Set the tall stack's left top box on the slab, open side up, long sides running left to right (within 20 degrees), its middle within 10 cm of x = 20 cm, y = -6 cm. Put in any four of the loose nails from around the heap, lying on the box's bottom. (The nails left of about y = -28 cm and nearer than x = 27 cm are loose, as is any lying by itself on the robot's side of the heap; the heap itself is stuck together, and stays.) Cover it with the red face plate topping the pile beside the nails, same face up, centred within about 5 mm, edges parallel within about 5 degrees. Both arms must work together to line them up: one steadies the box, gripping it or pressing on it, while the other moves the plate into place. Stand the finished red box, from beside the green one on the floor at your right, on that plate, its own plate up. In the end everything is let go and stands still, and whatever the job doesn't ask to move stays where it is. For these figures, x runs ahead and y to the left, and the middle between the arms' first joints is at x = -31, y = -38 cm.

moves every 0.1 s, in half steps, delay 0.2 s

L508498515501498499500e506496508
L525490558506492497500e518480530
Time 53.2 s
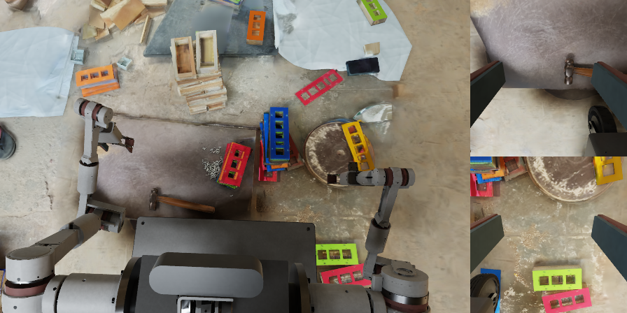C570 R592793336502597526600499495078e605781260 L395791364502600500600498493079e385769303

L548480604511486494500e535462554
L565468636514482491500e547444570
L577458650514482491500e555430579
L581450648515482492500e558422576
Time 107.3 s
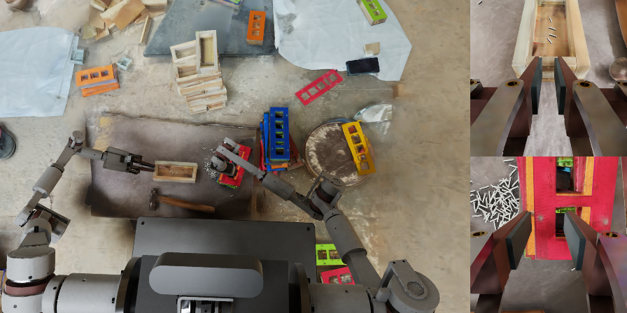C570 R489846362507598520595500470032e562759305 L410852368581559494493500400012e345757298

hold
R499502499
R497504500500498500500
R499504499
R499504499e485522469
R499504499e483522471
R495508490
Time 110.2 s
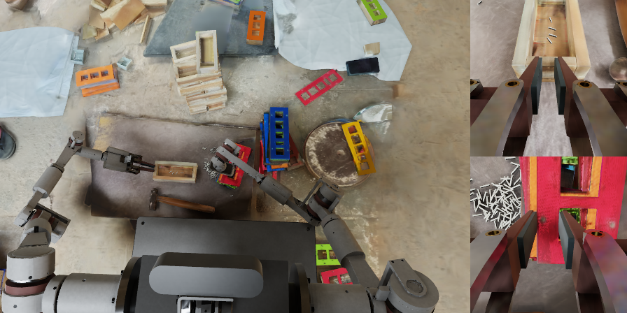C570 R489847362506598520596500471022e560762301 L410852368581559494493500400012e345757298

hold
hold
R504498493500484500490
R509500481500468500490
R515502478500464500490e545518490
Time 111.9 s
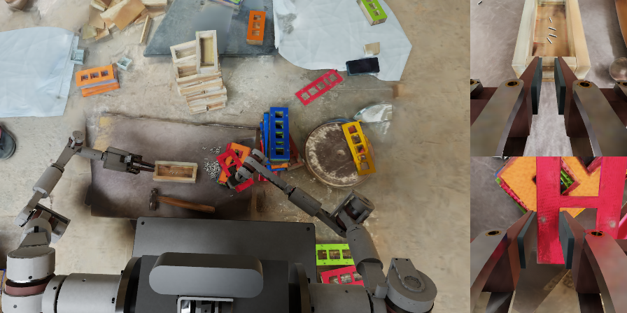C570 R497846350489598518584500554021e584771293 L410852368581559494493500400012e345757298

R520500494500466500490e515514475
R514500491499466501490
R517500494500464500490
R511506500500482500490e504508484
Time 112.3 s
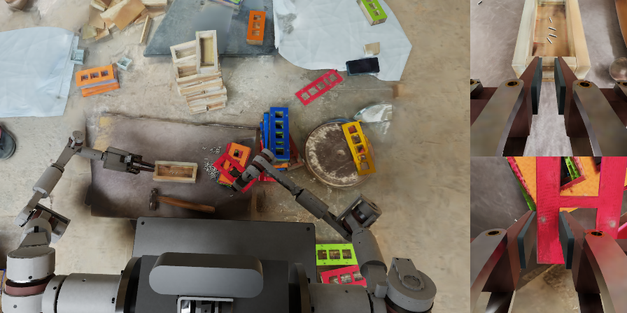C570 R501847348484598514566500575021e588773291 L410852368581559494493500400012e345757298

R504512501e486518474
R498510496500500500517
R499502499500500500517
R499500499500500500513
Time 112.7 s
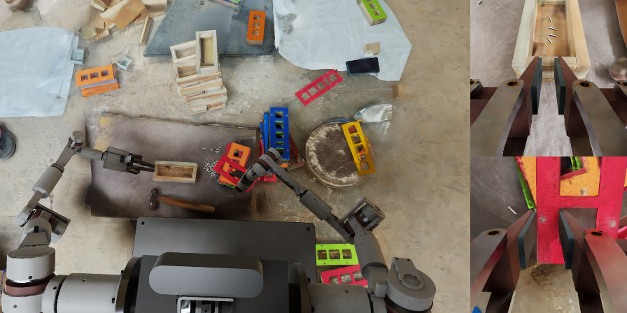C570 R503848348483598513557499582023e590774289 L410852368581559494493500400012e345757298

hold
hold
hold
hold
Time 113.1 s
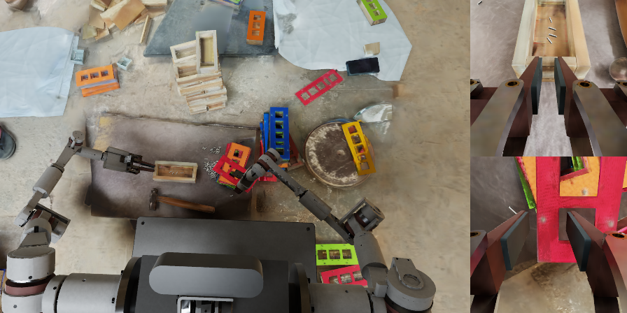C570 R503848348483598513557499582036e590774288 L410852368581559494493500400012e345757298

R501500499505500507500
R501500499509500514500
R506502497509500514500
R506502497510500515500
R506502497510500515500e531518449
R507504495509500514500e529518448
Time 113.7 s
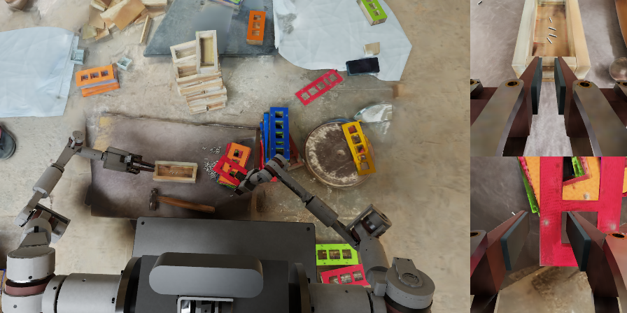C570 R502848348473594519557499582036e595776282 L410852368581559494493500400012e345757298

R504504496509502514500
R506502497510502515500
R507502495510500515500
R507504495509500514500
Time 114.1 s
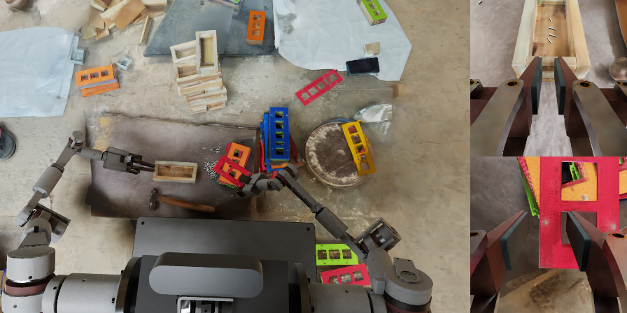C570 R503848347463589527557499582036e602779273 L410852368581559494493500400012e345757298

R504504496505500507463
R506502497501500501463
R501498501500500500476
R500500500500500500479
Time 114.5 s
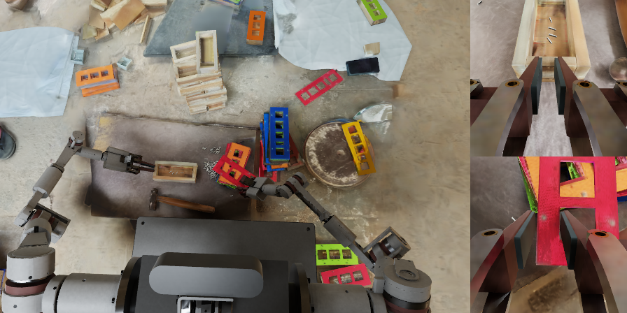C570 R504848347456584531557499582023e607780267 L410852368581559494493500400012e345757298

R500500500500500500479
R500500500500500500479
R500454500
R500410500
R499392504
R499392504
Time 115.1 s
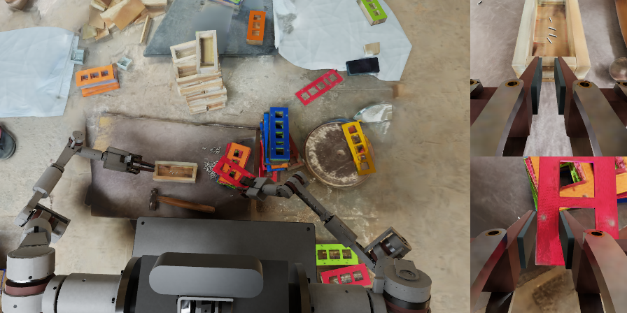C570 R504842346456585531557500582021e608780267 L410852368581559494493500400012e345757298

R499438504
R499484504e506492514
Re506494508
hold
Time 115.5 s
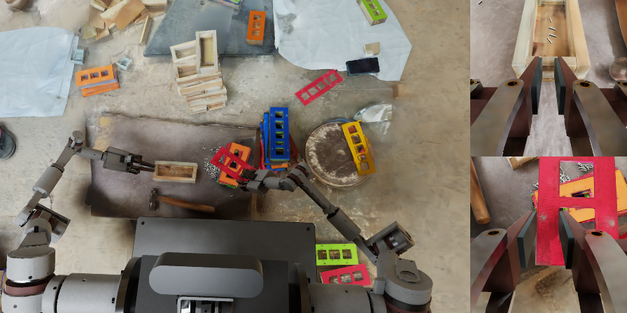C570 R503825346456584531557499582021e609778272 L410852368581559494493500400012e345757298

hold
hold
R487504499497496500490e494496516
R456514497490484499490e477484552
R429522500484472496490e458468592
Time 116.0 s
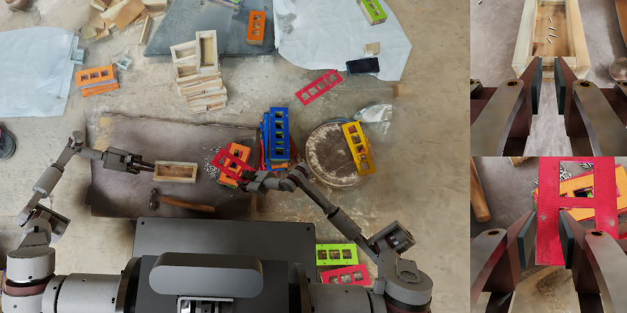C570 R503826346456584531557500582021e609776275 L410852368581559494493500400012e345757298

R418520509483466495490e445452615
R433512520484468494490e444440617
R454504526488474492490e450440598
R474498525494486495490e466458564
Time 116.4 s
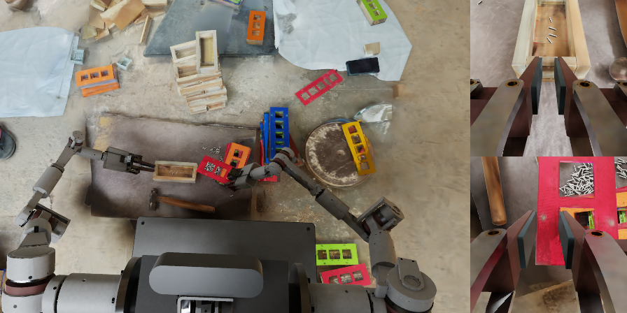C570 R490831346454588511539509592021e602770291 L410852368581559494493500400012e345757298

R491498513e487482526
hold
hold
hold
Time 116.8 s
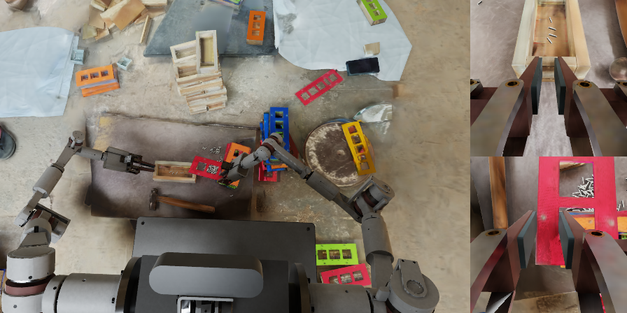C570 R485830350456590503531512594021e595762303 L410852368581559494493500400012e345757298

hold
R487504502500498500490e489500503
R458516507502492504490e462498509
R423530513503484506490e431498513
R394540514506480505490e400494514
R380542515510480507490e387492510
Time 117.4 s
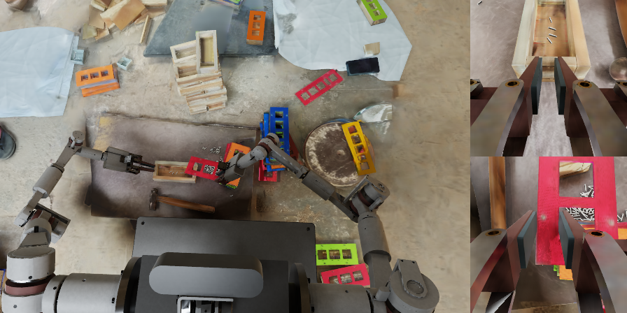C570 R479833351454589502526512596021e590762304 L410852368581559494493500400012e345757298

R386544514513480504490e387488504
R400538511514482502490e394484500
R422526507511486502490e416486496
R456516503506492500490e449490496
